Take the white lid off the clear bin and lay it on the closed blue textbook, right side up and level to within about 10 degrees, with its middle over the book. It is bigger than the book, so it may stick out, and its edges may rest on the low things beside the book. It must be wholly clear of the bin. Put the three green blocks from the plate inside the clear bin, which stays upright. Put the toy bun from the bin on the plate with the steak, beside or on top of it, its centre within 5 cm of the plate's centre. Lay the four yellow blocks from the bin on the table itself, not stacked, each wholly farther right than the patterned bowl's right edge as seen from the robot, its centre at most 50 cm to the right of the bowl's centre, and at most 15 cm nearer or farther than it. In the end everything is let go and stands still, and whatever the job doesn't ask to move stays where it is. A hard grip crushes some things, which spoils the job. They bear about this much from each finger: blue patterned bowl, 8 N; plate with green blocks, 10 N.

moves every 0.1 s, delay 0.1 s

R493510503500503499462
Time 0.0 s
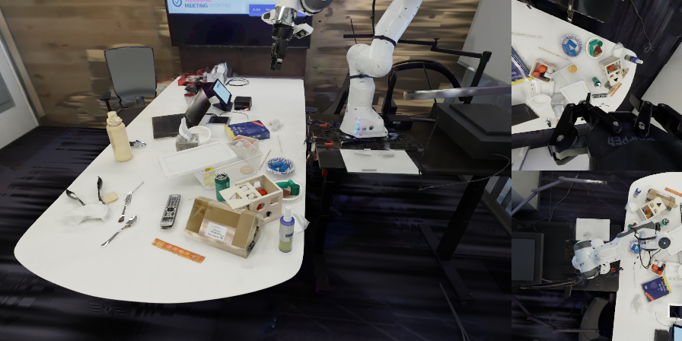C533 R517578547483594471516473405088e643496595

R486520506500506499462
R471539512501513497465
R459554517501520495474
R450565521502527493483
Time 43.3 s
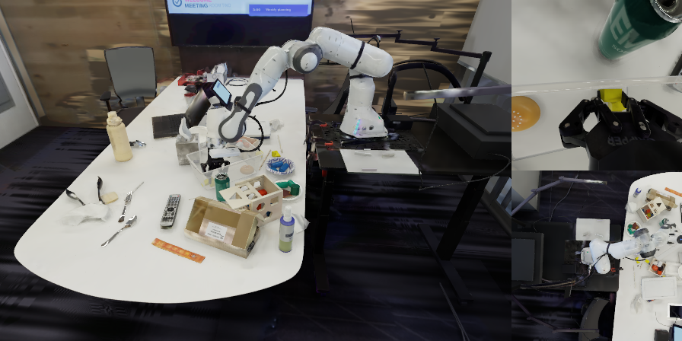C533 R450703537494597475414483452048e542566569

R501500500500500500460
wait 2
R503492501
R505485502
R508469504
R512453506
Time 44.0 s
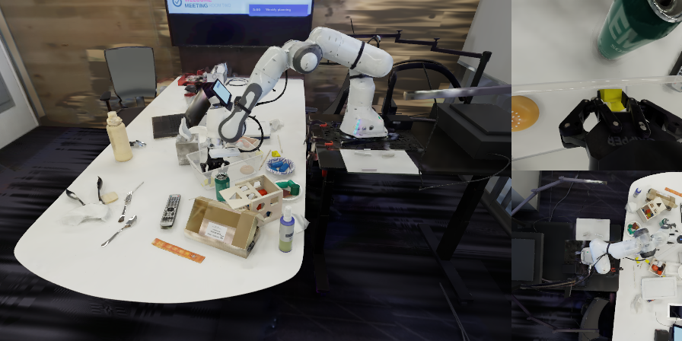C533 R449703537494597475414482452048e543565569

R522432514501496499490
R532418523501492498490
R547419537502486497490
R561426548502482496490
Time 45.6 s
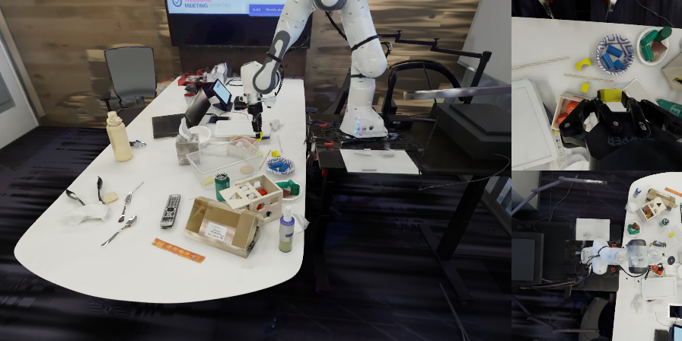C533 R506669589516598487488489401048e567513592

R594531530502473499490
R588540528502475499490
R568550524501480500490
R551559520501484499490
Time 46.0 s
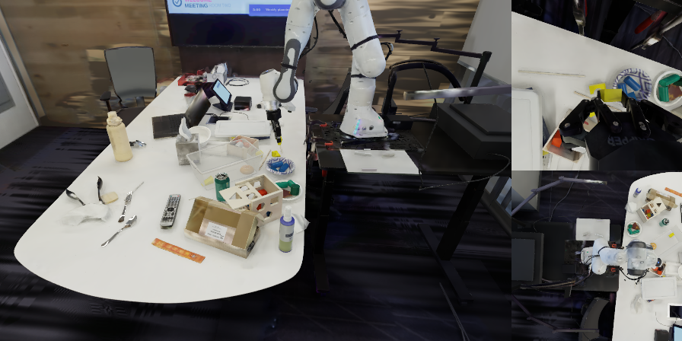C533 R530680598519598494515491402047e567514596

R529556515501491499490
R513551511500495499490
R502540508
R496530507
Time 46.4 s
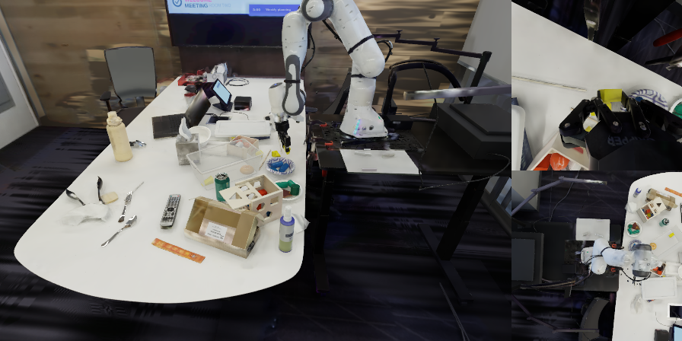C533 R538695601520598496526491404047e557524598

R499520504
R504514502
R506507502
R507502503
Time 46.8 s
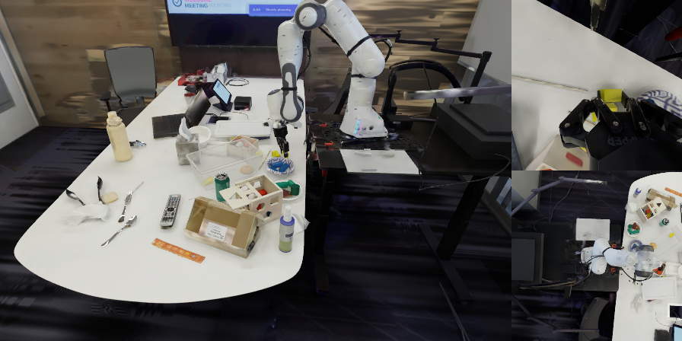C533 R537702601520598496527491404047e552531599

R506499504
R505497504
R505497504
R505497504
R505497504500501500518
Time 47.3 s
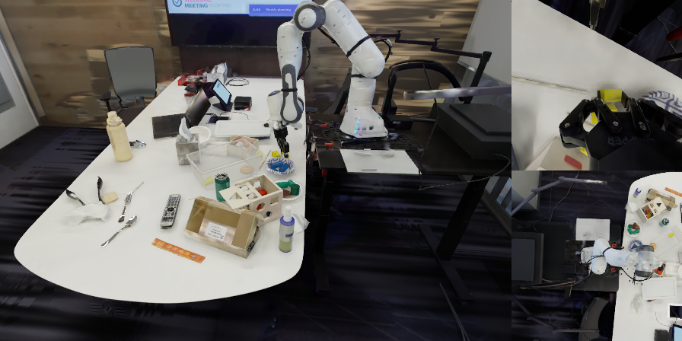C533 R537703601520598496527491404047e552533600

R505498503500501500518
R505498502501500500518
R504498500501500500513
R503498499
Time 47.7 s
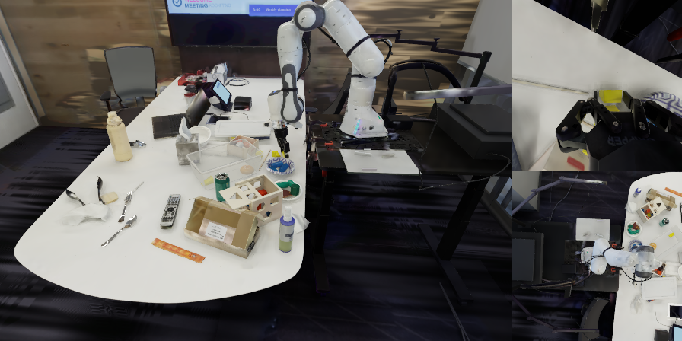C533 R538703602520598496526491404063e552533601

R502497499
R500497499
R499497499
R499497500
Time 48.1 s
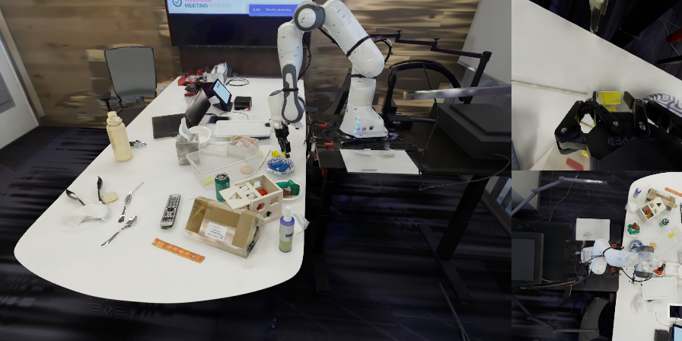C533 R539703602520598496526491404066e552532600

R500498501
R500499502
R501499501
hold
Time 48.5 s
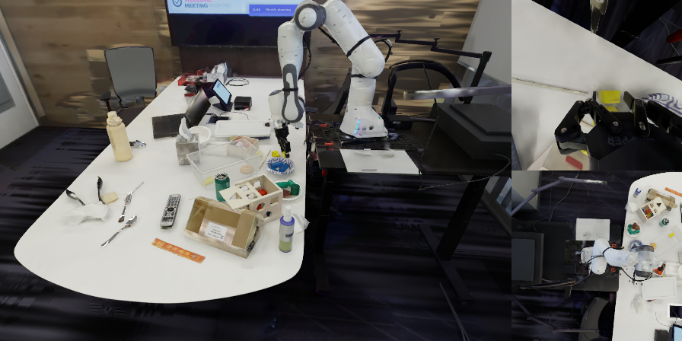C533 R538703602520598497527492404066e552532600

hold
hold
hold
hold
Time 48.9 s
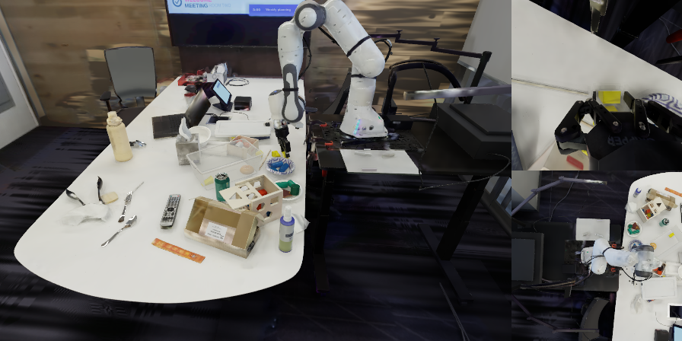C533 R539703602520598497526492404066e552532599

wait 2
R502489500
R504478500
R502455497499499500486
R499435493499499500486
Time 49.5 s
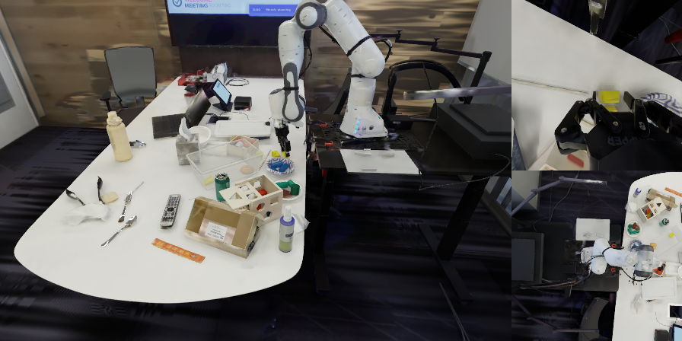C533 R539700602519598497526492404065e554529599

R479426482498497501488
R460424472498496502500
R443435462498494503500
R433449456497493504500
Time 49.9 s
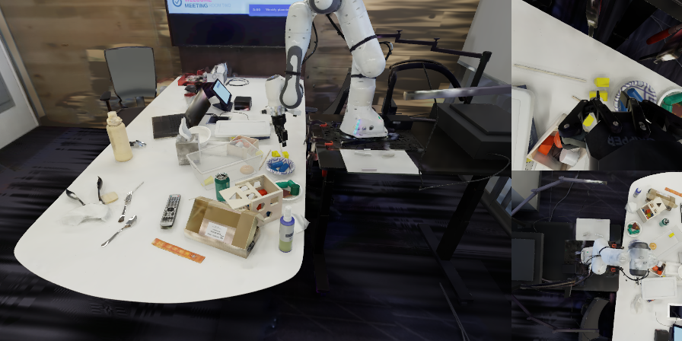C533 R531682597518598496529491405051e565515595

R426464454497493504500
R423475455497492504500
R420487456496492504500
R417495457496491504500
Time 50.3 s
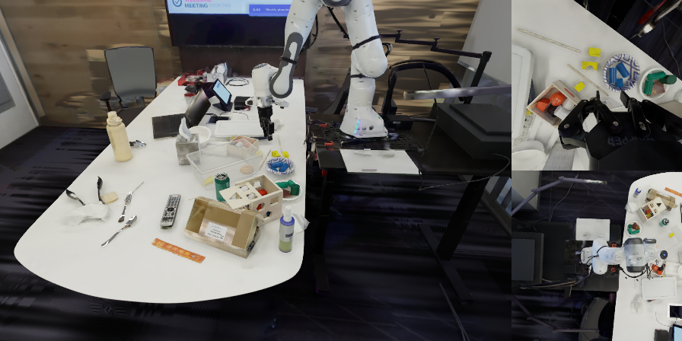C533 R511668583512599495537491407051e571510590

R415506457496491504500
R414515457496490504500
R414525457496490504500
R414533457496489504500
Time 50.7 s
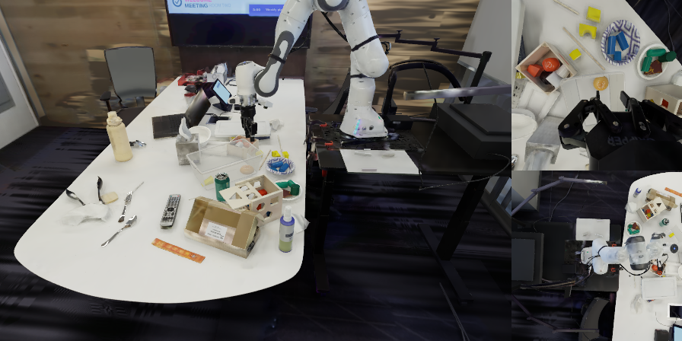C533 R488664570506600492544491411051e565515586

R414541458497489504500
R414547459497489504500
R415550460497489503500
R415551460497490503500
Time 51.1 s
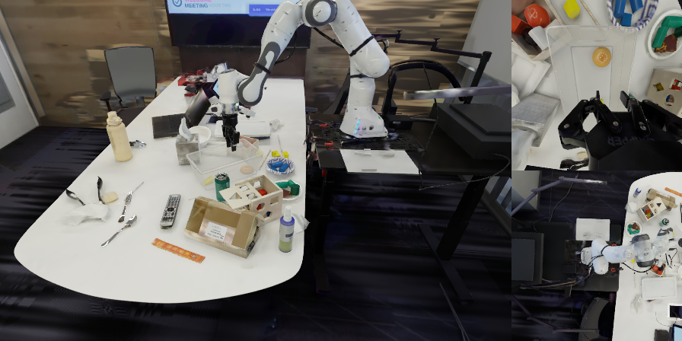C533 R467670557501599490552491415051e554529582

R423550466497491503500
R431549470498493503500
R451549481498494502500
R467548489499496501500
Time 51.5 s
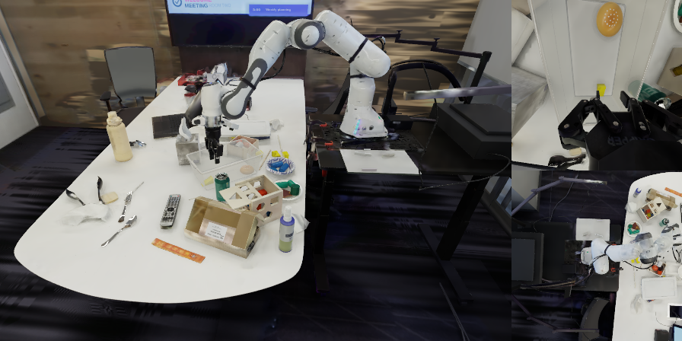C533 R449680546499599488557491418051e545548578

R479537497499496501500
R485525501499497500500
R488515503500497500500
R490509503500497500500
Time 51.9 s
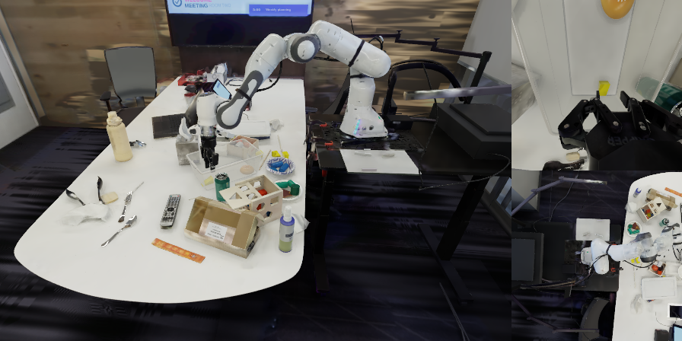C533 R444689543498599487558490419051e542560576

R492508503500497500500
R494509503500497500500
R494509503
R494506503
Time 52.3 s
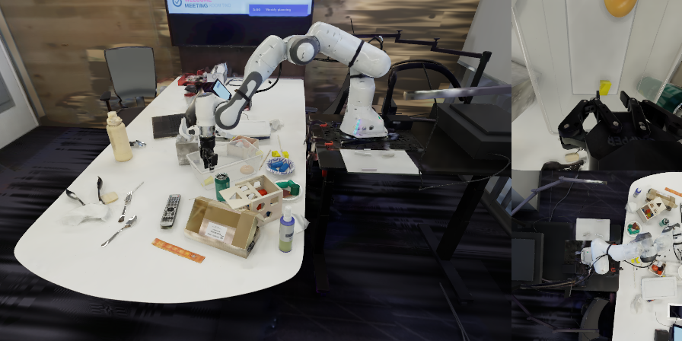C533 R443690543499599487559490420051e541562576

R495502502
R497499501
R499497499
R501497498
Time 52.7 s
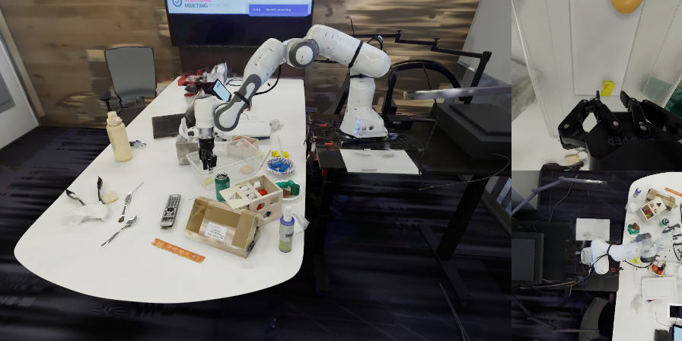C533 R442692544499599487560491420051e541564577

R502498498
R502499499
R502499500
R502499501
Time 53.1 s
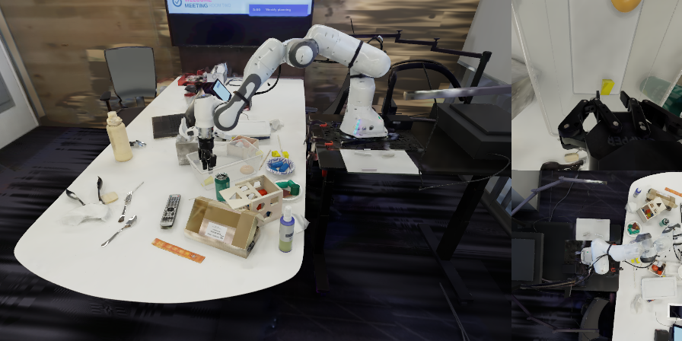C533 R442691544499599487560490421051e541565577

R502499501
R502499501
R502499501
R502499501
R502506501499503499500
R501512501498505498500
R500518499497508498500
R497523497496510497500
R494525493496509498500
R491524490496507499500
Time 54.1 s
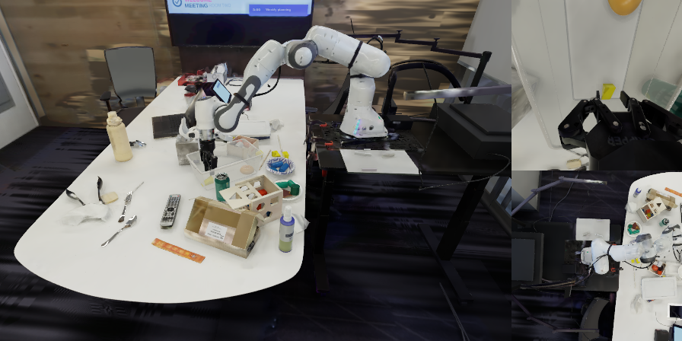C533 R443695545501599486556488418051e540567578

R491522488497505500500
R492519487497504501500
R495516491498504501500
R499514494498504501500
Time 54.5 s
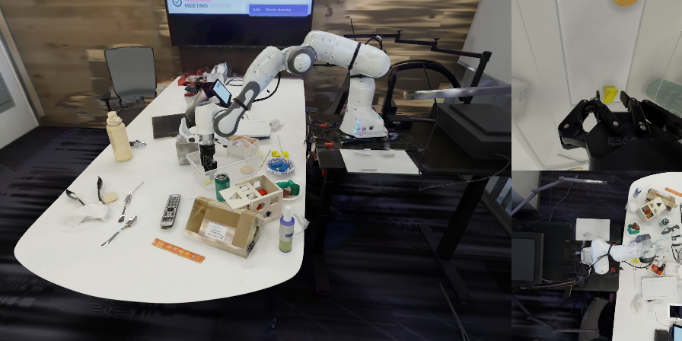C533 R443700544501599485555487417051e540572578

R498510495498504501500
R496507494498504502500
R495505494498504502500
R494504494498504502500
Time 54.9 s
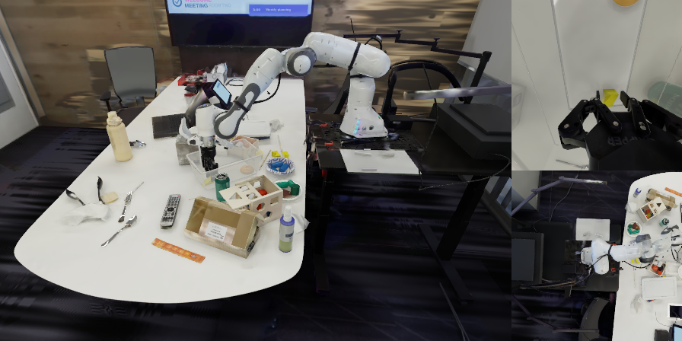C533 R444702544502599485554486417051e540574578

R494504494498504502500
R494504494498504502500
R495504495499503502460
R496504496500502501460
R496503497500501501460
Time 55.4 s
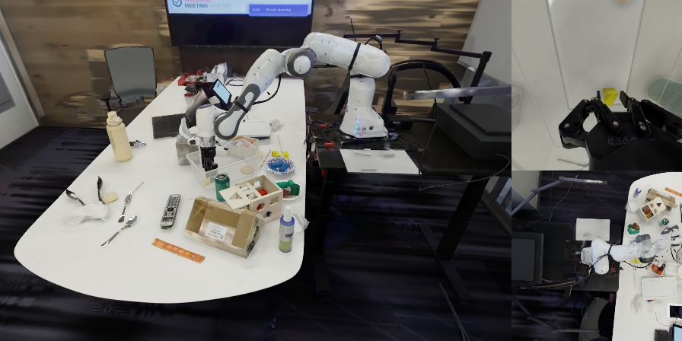C533 R444703543501599483552485416045e540574577

R497502499500500501460
R497501501501500501469
R499501502501500500469
R499501502501500500469
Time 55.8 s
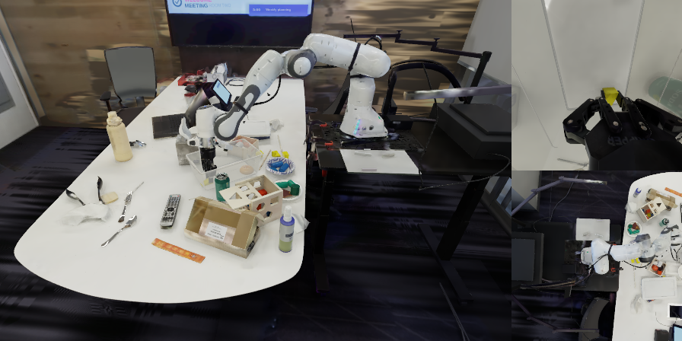C533 R443703542500599483552485416031e540575577

hold
hold
hold
R501501501
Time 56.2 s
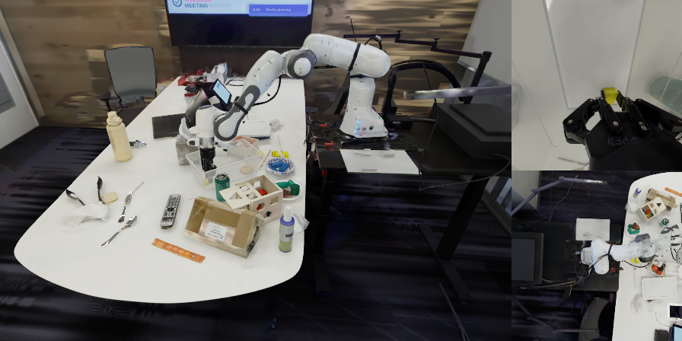C533 R442703542500599483552486416031e540575577

R501501501
R501501501
R502501501
R502501501
R505493503
R508485504
R515470508
R523454511
R537438520500505500490
R552428530500509499490
R566427544500513498490
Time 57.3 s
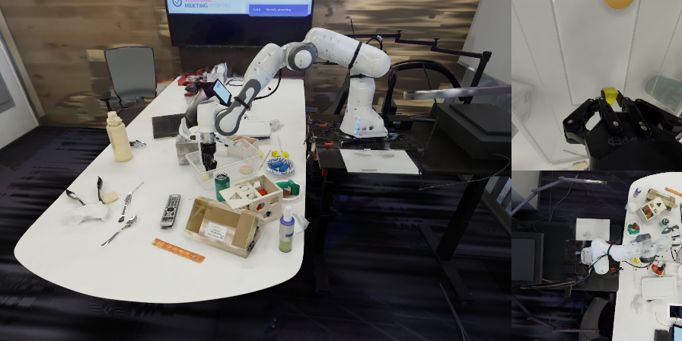C533 R444696545498599484549487414031e541565578

R577430555501516498490
R585434562501519498490
R589438564501521498490
R591442564502522498490
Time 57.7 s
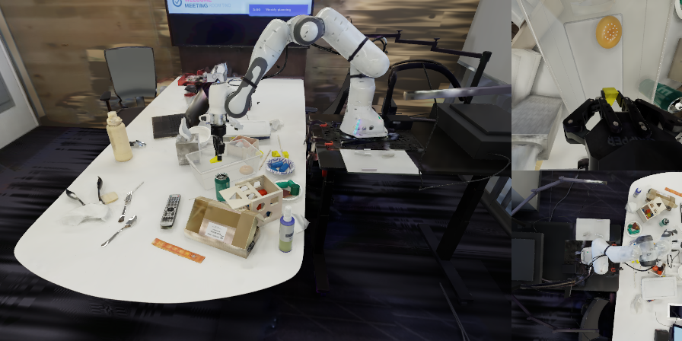C533 R456680560495599485534487407031e547541584

R591444564502523499490
R591452564502524499490
R591458565502524500490
R592470566502525500490
